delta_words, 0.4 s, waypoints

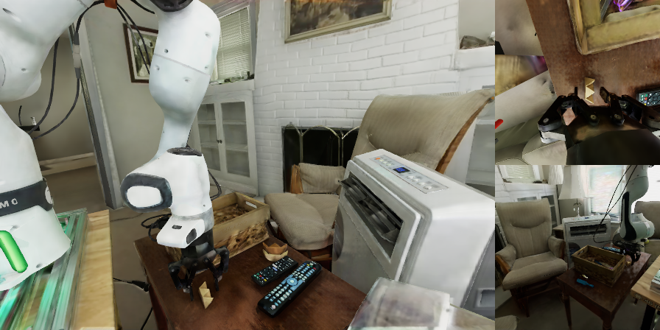R -136 430 487, 0 100 0, 91 0 41, 54. Camera 452, -2 25 97, 100 7 0

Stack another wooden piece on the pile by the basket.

R right 3 down 5 away 1 tipaway 0 close 54
